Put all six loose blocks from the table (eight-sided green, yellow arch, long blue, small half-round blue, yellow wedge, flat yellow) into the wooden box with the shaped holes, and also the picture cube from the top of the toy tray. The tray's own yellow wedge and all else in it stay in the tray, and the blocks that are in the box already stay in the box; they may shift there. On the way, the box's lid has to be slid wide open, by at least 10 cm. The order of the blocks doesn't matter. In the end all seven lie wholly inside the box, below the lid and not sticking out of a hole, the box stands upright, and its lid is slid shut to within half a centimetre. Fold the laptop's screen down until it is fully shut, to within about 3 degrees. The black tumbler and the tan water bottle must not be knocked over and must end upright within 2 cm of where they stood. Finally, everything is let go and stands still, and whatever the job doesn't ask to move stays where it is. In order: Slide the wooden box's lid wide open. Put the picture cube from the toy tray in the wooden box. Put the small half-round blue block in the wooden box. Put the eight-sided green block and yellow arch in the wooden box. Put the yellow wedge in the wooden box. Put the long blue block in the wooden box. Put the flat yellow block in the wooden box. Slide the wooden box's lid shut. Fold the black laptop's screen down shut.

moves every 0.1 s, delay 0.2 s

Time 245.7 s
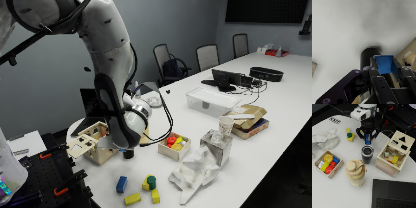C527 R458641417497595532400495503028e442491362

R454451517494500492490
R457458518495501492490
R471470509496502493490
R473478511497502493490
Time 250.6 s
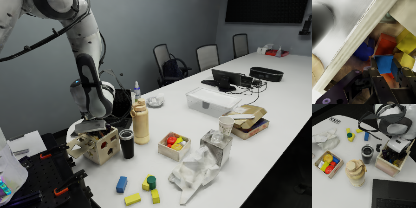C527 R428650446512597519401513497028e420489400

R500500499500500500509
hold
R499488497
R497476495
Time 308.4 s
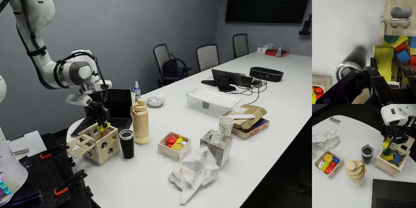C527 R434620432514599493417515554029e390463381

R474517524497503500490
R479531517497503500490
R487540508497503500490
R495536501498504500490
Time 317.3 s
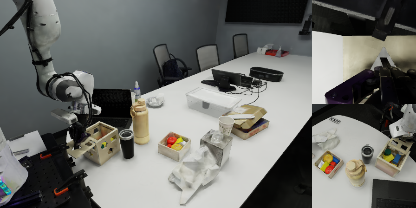C527 R406639414481594471417501556000e395471394

R516499521
R516500520
R510487512
R505473503
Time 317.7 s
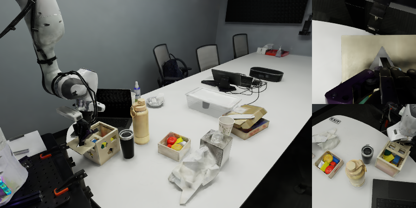C527 R410639421482595473418500557000e396472395

R489468495
R475464490
R476470488
R466477482
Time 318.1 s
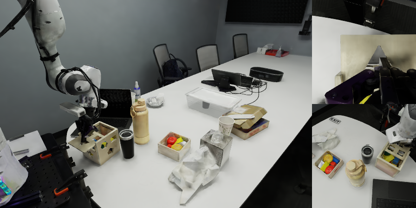C527 R410635424480594473418499557000e395471394

R459484477
R462489478
R462492473
R465494471
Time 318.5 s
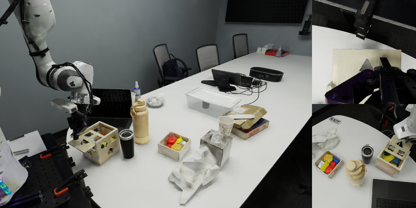C527 R402631421480594472416499555000e391466389

R475505476
R485516484
R493525492
R497532496
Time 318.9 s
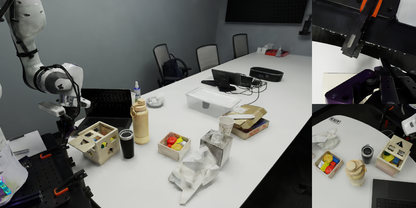C527 R393631414480594471416499555000e389465387

R507527503
R516519510
R526510517
R532504520
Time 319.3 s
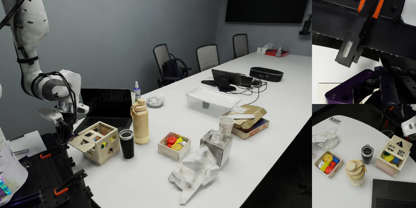C527 R393638413481594472417500556000e390469393

R534500517
R532498514
R526497509
R522497506497498500500
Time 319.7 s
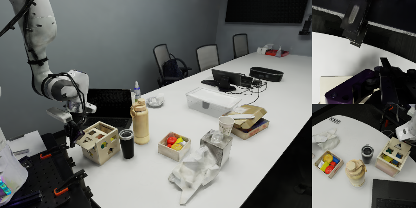C527 R400640420481595474418499557000e393471396

R519497504497498500500
R517498503497498500500
R516498502497498500500
R513498500497498500500
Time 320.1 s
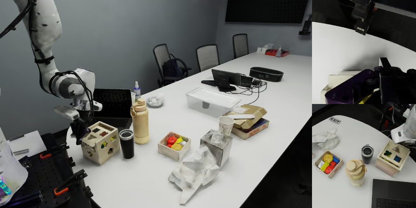C527 R405639423481595474418499557000e394472397

R513498499
R513497499
R514497500
R513497499
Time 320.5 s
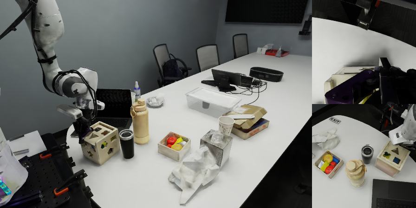C527 R408639424481594473418499557000e395472397

R511498498
R508498497
R506498496
R506498496
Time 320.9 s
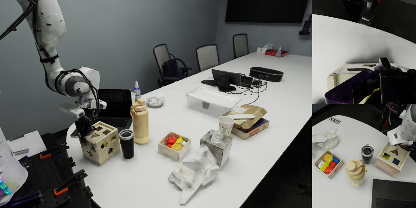C527 R409638425481595473418499557000e396473397

R506498496
R505499496
R503499497
hold
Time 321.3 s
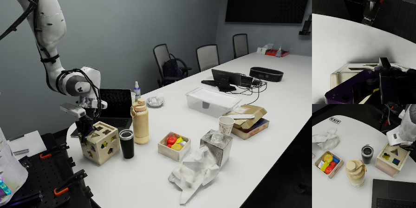C527 R411638425481594472417500556000e396473397

hold
hold
hold
hold
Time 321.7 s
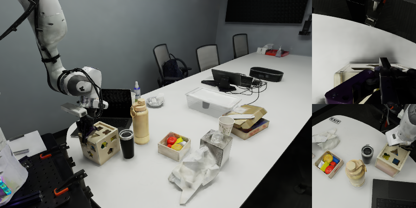C527 R411638424481594471417500555000e396473397

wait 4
R495492496
R493483492
R491463493
R490443494
R491432513
R492428530503501500500
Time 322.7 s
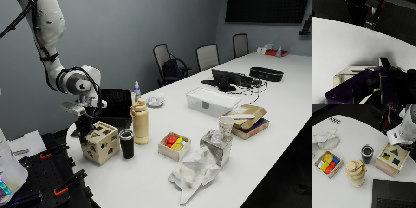C527 R410635424481593469417501555000e394471394

R494439539504501500500
R496453543503501499500
R498466543
R498480532
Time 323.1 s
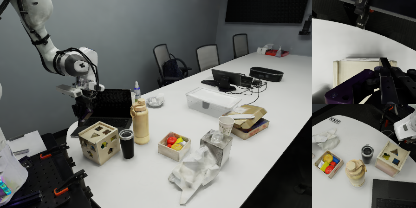C527 R408617432481594471417501556000e389463383

R498484534502500499500
R499486537503500498500
R499485544504500497500
R498488536503500498500
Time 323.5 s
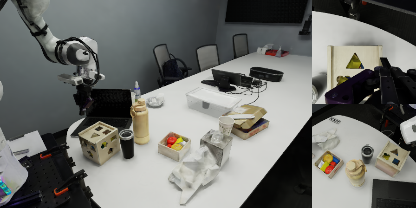C527 R408609442482595473417501556000e387462381

R498489538503500498500
R499490541504500498500
R500489546504500497500
R499491538503500498500
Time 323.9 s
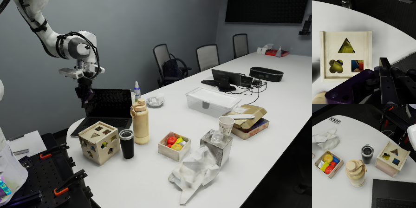C527 R408604453485596477417500556000e387463383

R499492540503500498500
R499492543503500498500
R500491548504500497500
R500494539503499498500
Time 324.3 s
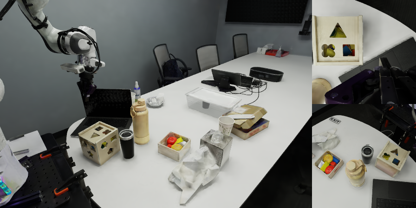C527 R408601464488597481417500556000e386464386

R499495541503499498500
R500495543503500498500
R500494549504500497500
R499496540503500498500
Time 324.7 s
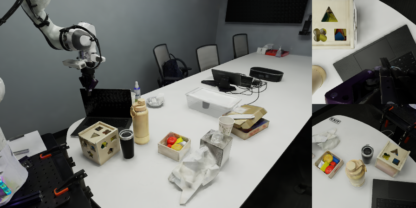C527 R408598476490598485417500556000e386466390

R499497542503500498500
R499498545503500498500
R500498551504500497500
R499499542503499498500
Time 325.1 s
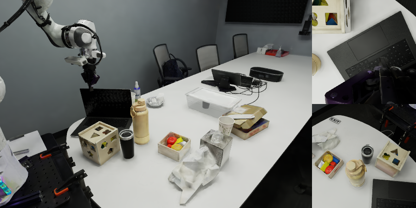C527 R408596487493599489417500556000e386469395

R499501543503499498500
R499502545504500498500
R500501551504500498500
R499502542504500498500
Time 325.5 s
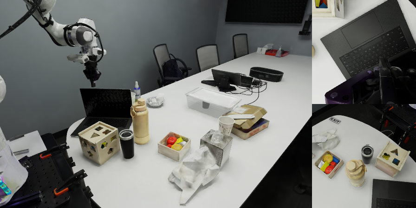C527 R407595499496600493417501556000e386473400

R499504545503500498500
R499506547503500499500
R499507552503500499500
R500507543
